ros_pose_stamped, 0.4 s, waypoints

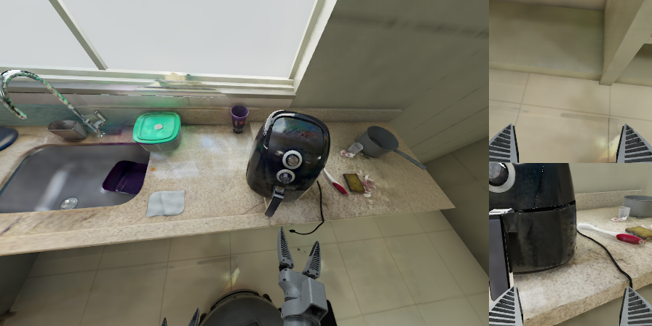R 615 -242 75, 79 -49 -38, -53 -85 0, 119. L 427 225 -234, 48 -1 -88, 1 -100 2, 119. Base. Camera 640 4 625, 47 -19 -86, -21 -97 10
right_pose: {position: {x: 0.6150, y: -0.2421, z: 0.0750}, orientation: {x: 0.797, y: -0.229, z: 0.537, w: 0.154}}
right_gripper: {position: 0.1193}
left_pose: {position: {x: 0.4272, y: 0.2250, z: -0.2342}, orientation: {x: 0.969, y: 0.006, z: 0.247, w: 0.008}}
left_gripper: {position: 0.1190}
base: {forward: 0.0000, left: 0.0000, turn_left: 0.000}

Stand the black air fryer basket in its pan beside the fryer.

right_pose: {position: {x: 0.6147, y: -0.2428, z: 0.0748}, orientation: {x: 0.798, y: -0.226, z: 0.536, w: 0.156}}
left_pose: {position: {x: 0.4268, y: 0.2250, z: -0.2346}, orientation: {x: 0.969, y: 0.006, z: 0.247, w: 0.008}}
base: {forward: 0.0184, left: 0.0094, turn_left: 0.039}
